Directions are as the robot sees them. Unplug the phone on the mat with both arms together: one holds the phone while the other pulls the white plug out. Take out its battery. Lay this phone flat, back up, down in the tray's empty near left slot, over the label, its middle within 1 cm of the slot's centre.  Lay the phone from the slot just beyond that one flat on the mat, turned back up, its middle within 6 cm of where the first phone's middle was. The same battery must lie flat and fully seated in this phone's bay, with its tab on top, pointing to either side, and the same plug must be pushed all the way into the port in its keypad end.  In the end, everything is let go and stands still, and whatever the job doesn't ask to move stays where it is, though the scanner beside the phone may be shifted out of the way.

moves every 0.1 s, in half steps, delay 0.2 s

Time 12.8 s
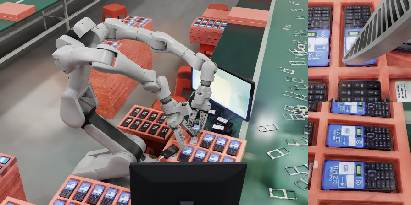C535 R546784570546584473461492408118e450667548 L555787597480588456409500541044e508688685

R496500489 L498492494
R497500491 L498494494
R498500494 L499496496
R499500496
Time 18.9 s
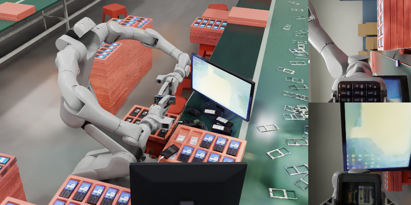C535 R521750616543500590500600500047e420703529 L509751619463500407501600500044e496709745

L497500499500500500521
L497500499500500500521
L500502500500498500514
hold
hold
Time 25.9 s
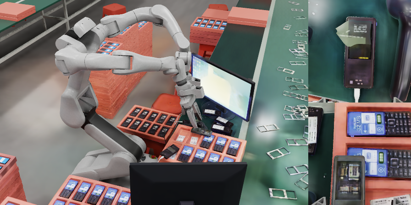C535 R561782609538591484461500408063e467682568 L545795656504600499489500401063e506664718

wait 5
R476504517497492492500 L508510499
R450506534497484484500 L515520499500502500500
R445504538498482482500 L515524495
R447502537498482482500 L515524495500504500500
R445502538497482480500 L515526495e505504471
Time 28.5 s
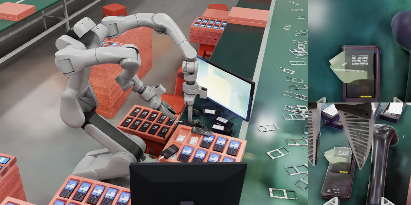C535 R531799650575566494492499400039e473688595 L556809654505600500485500401063e510673706

R508524531501506504492e498512545
R509514533
R507512525502504499500
R501514521
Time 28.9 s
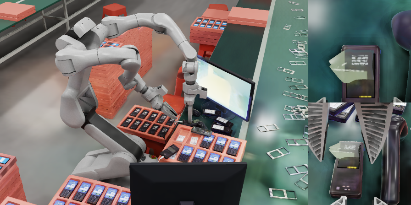C535 R534804654573567490488499401024e473692602 L556809654505600500485500401063e510673706

R500512517
R500510513501502502500
R500510513
R500508513
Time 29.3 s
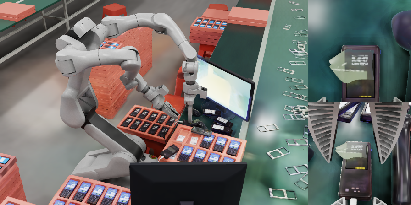C535 R536806657574567489486500401024e473695605 L556809654505600500485500401063e510673706

R498508513501504502500
R498508511
R495506510
R496502508
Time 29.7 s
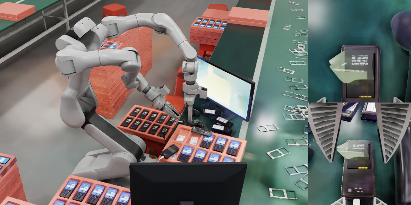C535 R537807658573567488484499401024e472697606 L556809654505600500485500401063e510673706

R496500508
R496498508
R496498508
R498500505
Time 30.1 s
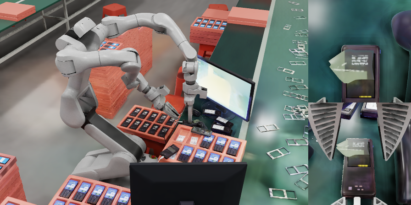C535 R536808658573568487484499401024e472698606 L556809654505600500485500401063e510673706

hold
hold
hold
hold
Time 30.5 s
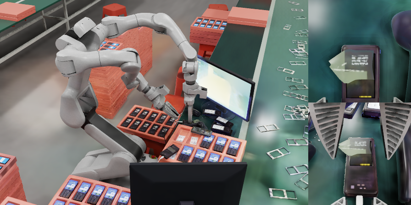C535 R536808659573568488484499401024e472698606 L556809654505600500485500401063e510673706

R510514499 L502510499
R518526496 L504520499
R521530493 L502524499
R513520495 L497514499
R509514495 L497514499
R509514495 L502516499
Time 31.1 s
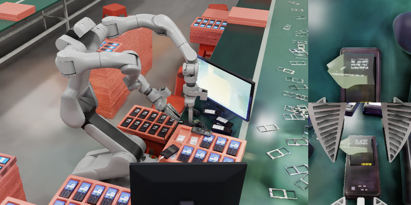C535 R539812659573568488484500401024e472701606 L557812654505600500485500401063e510675705

R511514494 L502518499
R509510495 L500514500e502518506
R507508496 L500512500e503516508
R507510496 L498514507
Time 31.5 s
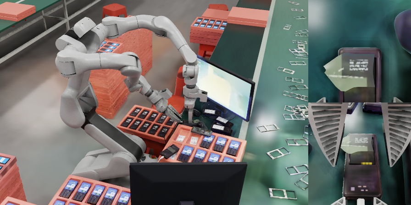C535 R540814659573568488484500401024e472703606 L557815654505600499484500401063e510677704

R509510495 L498512505
R509512495 L500510500
R507510496 L499508498
R503506497 L499504498
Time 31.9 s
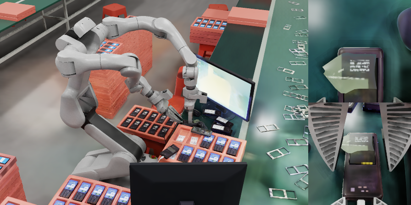C535 R541815658573568488484500401024e471704606 L557817654505600500485500401063e510679704

R503502497
R503502497
R503502497
R503502497
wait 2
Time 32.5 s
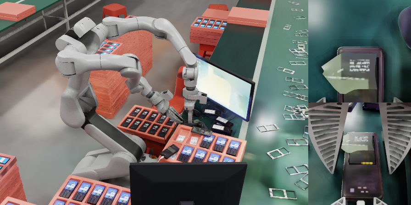C535 R542816658573568488484500401024e471705606 L556818654505600500485500401063e511680704

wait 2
R500500500500500500494 L500500500498502501494
R500500500500500500494 L500500500498502501494
R500500500500500500489 L499500503501500502488
R500500500500500500491 L501500502500500500488
R500500500500500500493 L497500499500500500488
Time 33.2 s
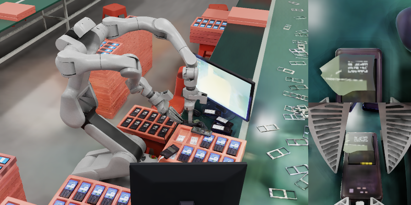C535 R542816658573568488484500401015e471705605 L557818654505600499484500401054e511680704

R500500500500500500495 L497500499500500500488
R500500500500500500495 L498500501500500500494
R500500500500500500495 L498500501500500500488
R500500500500500500504 L497500499500500500494
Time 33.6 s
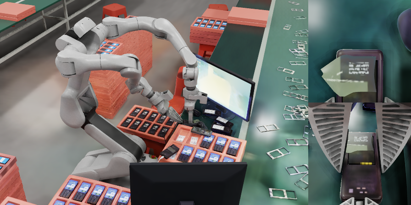C535 R542816658573568488484500401007e471705605 L557818654505600499484500401045e511680704

L497500499501500502494
L498500501501500502494
L497500499500500500504
hold
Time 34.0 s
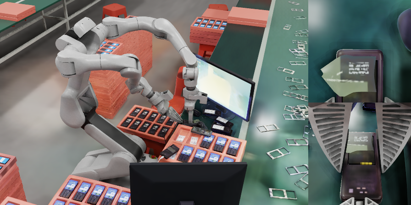C535 R542816658573568488484500401007e471705605 L557818654505600499484500401045e511680704

hold
hold
hold
R489500499
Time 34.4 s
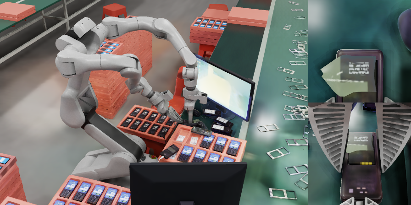C535 R542816658573568488484500401007e471705605 L557818654505600499485500401045e511680704

R480500503
R478500503
R484500503 L504500501
R486500503
R487500505
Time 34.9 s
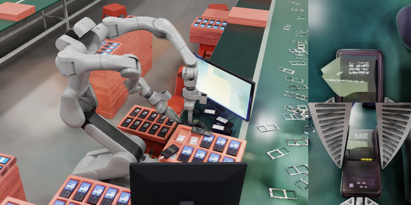C535 R539816658573568488484499401007e471706605 L556818654505600499484500401045e511680704

R487500505
R485498505
R485498505
R485498505
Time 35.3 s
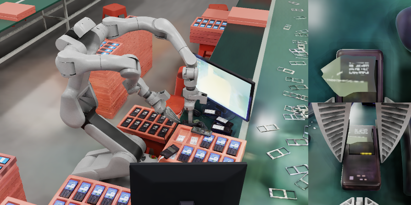C535 R537816658573567488484499401007e471706606 L557818654505600499484500401045e511680704

R491498505
R495498504
R497498503
R498498505
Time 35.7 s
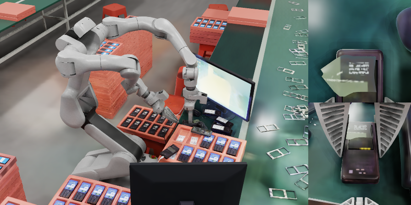C535 R535816659573568488484499401007e471706606 L557818654505600499484500401045e511680704

R499498504
R499498503
hold
hold
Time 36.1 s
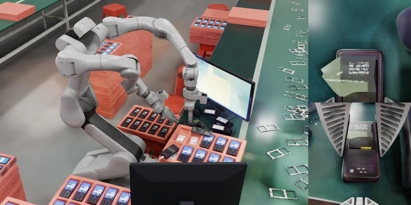C535 R535816659573568488484499401007e471706606 L557818654505600499484500401045e511680704

hold
hold
hold
L500500500500500500516
L500500500500500500516
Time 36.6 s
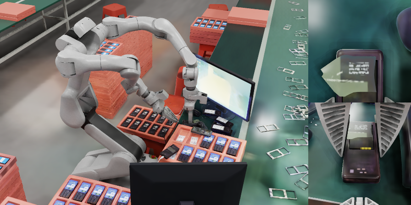C535 R535816659573568488484500401007e471706606 L557818654505600499484500401045e511680704

L500500500500500500511
hold
hold
hold
